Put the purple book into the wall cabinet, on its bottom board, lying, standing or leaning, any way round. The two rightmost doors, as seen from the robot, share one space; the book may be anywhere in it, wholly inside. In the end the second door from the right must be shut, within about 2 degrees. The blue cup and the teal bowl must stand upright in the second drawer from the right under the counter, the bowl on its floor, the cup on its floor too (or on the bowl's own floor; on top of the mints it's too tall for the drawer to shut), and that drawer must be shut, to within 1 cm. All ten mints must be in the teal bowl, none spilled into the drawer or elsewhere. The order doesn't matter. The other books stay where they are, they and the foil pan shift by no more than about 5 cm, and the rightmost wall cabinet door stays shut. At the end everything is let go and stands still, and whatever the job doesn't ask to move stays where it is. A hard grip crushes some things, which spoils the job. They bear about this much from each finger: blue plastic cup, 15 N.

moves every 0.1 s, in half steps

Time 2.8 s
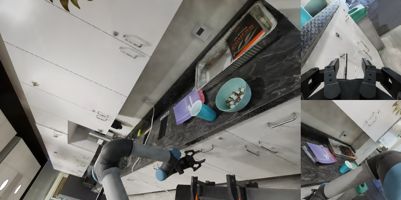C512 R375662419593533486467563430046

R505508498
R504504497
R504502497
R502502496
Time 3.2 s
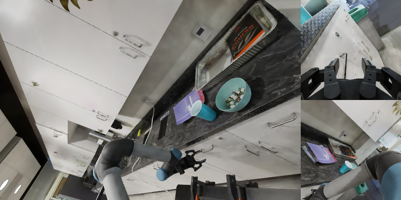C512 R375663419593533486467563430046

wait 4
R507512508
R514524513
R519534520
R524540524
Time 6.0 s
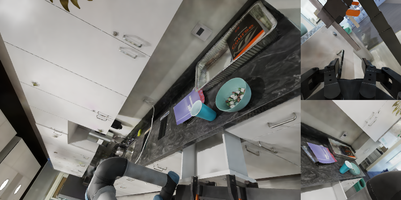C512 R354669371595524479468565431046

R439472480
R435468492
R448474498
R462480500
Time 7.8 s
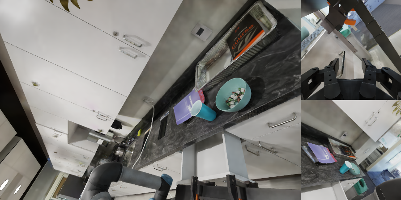C512 R345664369594525479467565432046

R405446529507496514500
R372418547513496524500
R370386565527504541495
R375362579540512556495
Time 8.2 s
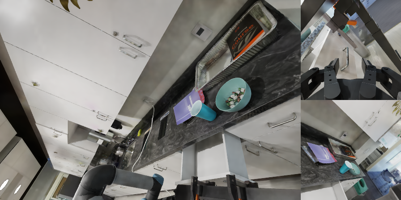C512 R334658373593531481464566434046

R418344586557530571495
R460332590572546582490
R521334587583562587500
R568338582590574591500
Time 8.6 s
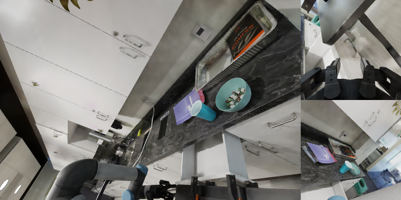C512 R326637384573566481432563462040

R617356572584576585500
R650370561576572577504
R677394547562564566505
R693412535552556555505
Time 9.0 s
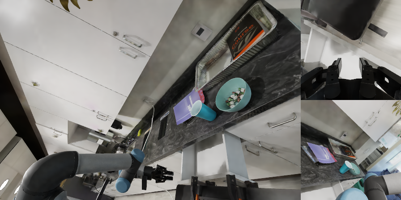C512 R343621392541590488409542504037

R706430523541546545505
R714444514531540537500
R719458507524532529500
R722468502519528525500
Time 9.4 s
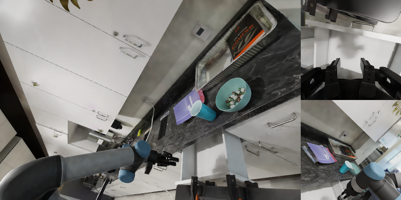C512 R369614395524597496406524526041

R724476496514524522500
R725480495512522521500
R726480493510522520500
R726482493509522518500
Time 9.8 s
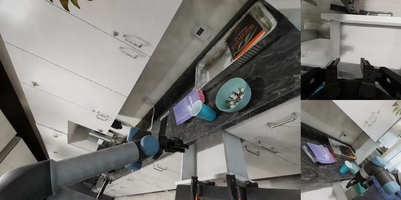C512 R396611395515599498408514536041

R728482494509522518500
R728482494509520518500
R730482494509520518500
R730482494509520519500
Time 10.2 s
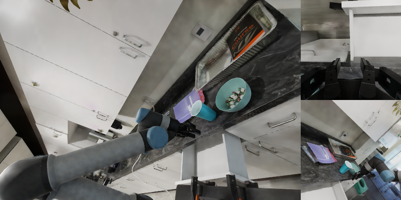C512 R423609394507600501411506544041

R730482494509520519500
R730482494509522519500
R730484494507522519500
R730484494507522519500
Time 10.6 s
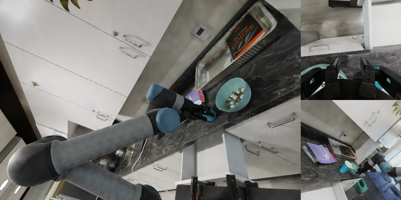C512 R451607393500600504415498552041

R728484494507520519500
R728484494509520519500
R712486495508518517500
R697486494508518517500
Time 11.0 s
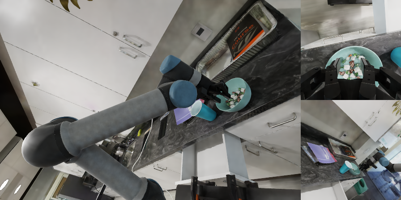C512 R478605393493600507420490559041

R661488495507514514491
R631490497506512511491
R589494499503508508491
R555496501503506504490
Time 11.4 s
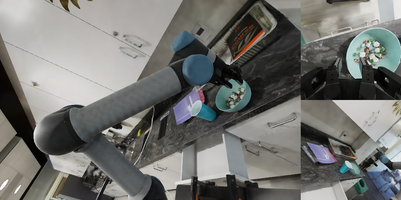C512 R495604392489599509424485563034

R530498501
R514500502
R505500503
hold
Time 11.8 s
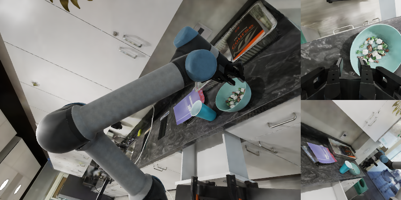C512 R497604392488599510425485564031

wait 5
R498524504
R497546505
R496570509
R495586511
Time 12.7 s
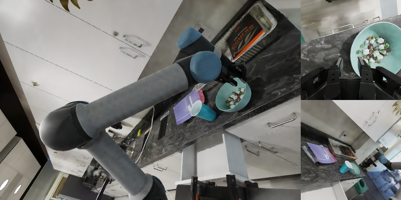C512 R498607393488599510425484564031

R492584512500498500487
R490578511500498500487
R490556507500498500469
R491538505499500502469
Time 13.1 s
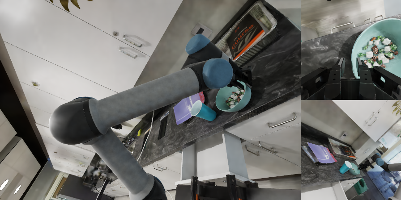C512 R497617394488599510425484564021

R494522504499500502475
R494514504500500500482
R495488502501500503490
R495466502503498504495
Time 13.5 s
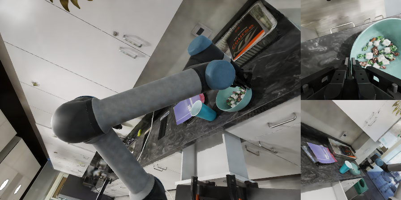C512 R497619394488599510425484564005

R495444502504498506495
R495424502506498507495
R499422502505500504495
R500426500505500504495
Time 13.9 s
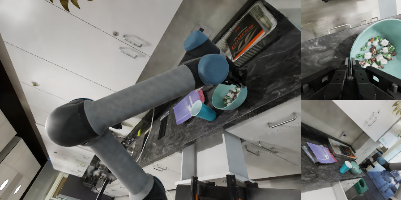C512 R496612394485598512425481564005

R502444501
R502462501
R502476501
R502484501
